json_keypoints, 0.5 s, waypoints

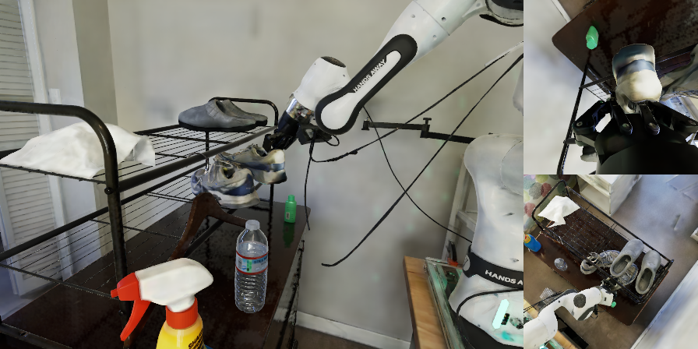R 585 -188 241, 53 -20 -83, 38 92 2, 29. Camera 293 682 443, 33 -90 -28, -93 -35 5
{"arm": {"points": [521.4, -164.1, 340.4, 575.1, -211.3, 240.9, 594.1, -165.6, 241.8]}}

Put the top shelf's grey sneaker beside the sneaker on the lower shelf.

{"arm": {"points": [526.3, -161.3, 348.1, 588.8, -194.6, 250.7, 596.3, -175.8, 251.2]}}
